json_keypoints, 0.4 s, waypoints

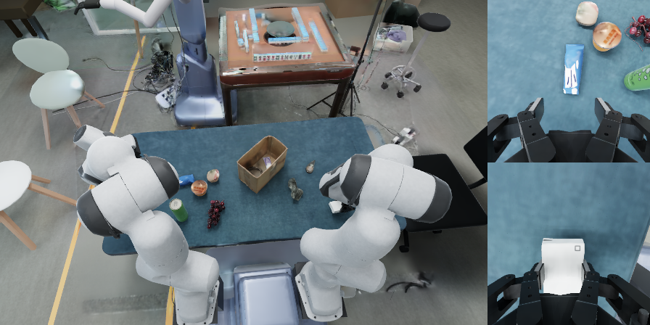R 303 -409 49, -4 2 -100, -98 -19 3, 42. L 462 471 207, 14 -35 -92, -92 -38 0, 65. Camera -181 38 1169, 56 -1 -83, -5 -100 -2
{"right": {"points": [307.0, -412.0, 168.6, 333.3, -403.5, 47.7, 272.0, -415.4, 49.7]}, "left": {"points": [444.7, 513.5, 318.0, 422.6, 454.8, 207.3, 501.2, 487.2, 207.0]}}

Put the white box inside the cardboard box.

{"right": {"points": [345.4, -338.8, 289.5, 353.8, -327.4, 169.8, 334.6, -338.7, 169.4]}, "left": {"points": [444.6, 513.5, 317.9, 422.5, 454.8, 207.1, 501.2, 487.1, 206.9]}}
